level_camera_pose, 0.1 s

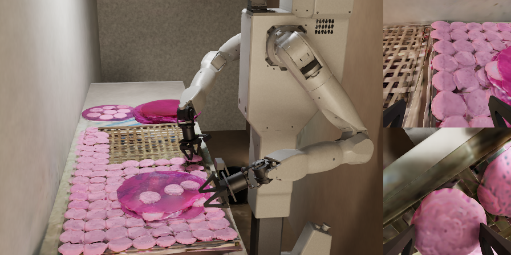R 7 864 1975, 18 98 -8, -45 1 -89, 67. L 43 730 1334, -91 38 -14, -15 0 99, 89. Camera 909, 0 34 94, 100 0 0
R502716744518598492455501411067 L511683583409538486485500599089

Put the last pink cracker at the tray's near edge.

R502718744519598492455501411065
